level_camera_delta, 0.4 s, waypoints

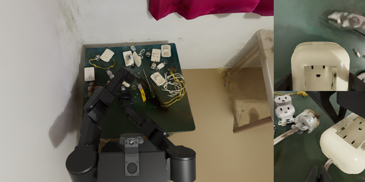R -98 1222 505, -21 45 87, 97 0 24, 5. L -59 1207 572, 12 98 17, 82 0 -57, 66. Camera 1238, 0 93 37, 100 0 0

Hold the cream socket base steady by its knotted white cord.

R502500500499500500499 L500503499499500500484
